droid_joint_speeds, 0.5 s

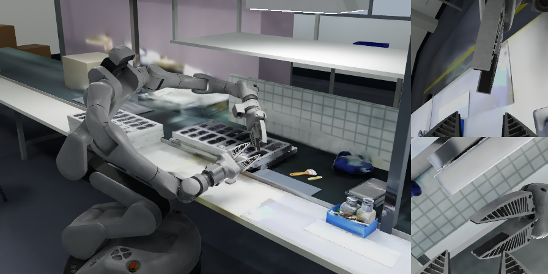R joints 28 -60 -123 -96 -57 -29 -50, 601 -35 163, 48 85 20, -75 28 60, 52. L joints -9 63 59 -98 -7 -21 -40, 622 30 173, 40 -80 -46, -49 24 -84, 43. Camera 974 -1606 810, -32 88 -34, 94 34 0

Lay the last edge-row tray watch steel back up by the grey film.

[0.00, 0.00, 0.00, 0.00, 0.00, 0.00, 0.00, 0.56, -0.15, 0.04, 0.01, -0.16, 0.49, -0.15, -0.13, 0.63]
